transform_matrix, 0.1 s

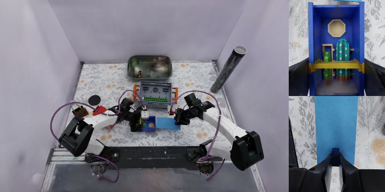R 174 -151 88, 3 61 -79, 100 -9 -3, 14. L 186 68 47, 0 -76 -65, -100 -1 1, 82. Camera -196 38 975, 54 1 -84, 0 -100 -1
right matrix: 0.084 0.996 0.031 0.174 0.789 -0.085 0.609 -0.151 0.609 -0.027 -0.793 0.088; gripper: 0.014
left matrix: 0.014 -1.000 -0.002 0.186 -0.649 -0.008 -0.760 0.068 0.760 0.012 -0.649 0.047; gripper: 0.082

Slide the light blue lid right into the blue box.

right matrix: 0.085 0.995 0.045 0.178 0.786 -0.095 0.611 -0.147 0.613 -0.017 -0.790 0.090; gripper: 0.000
left matrix: 0.013 -1.000 -0.002 0.186 -0.648 -0.007 -0.762 0.067 0.762 0.012 -0.648 0.047; gripper: 0.060
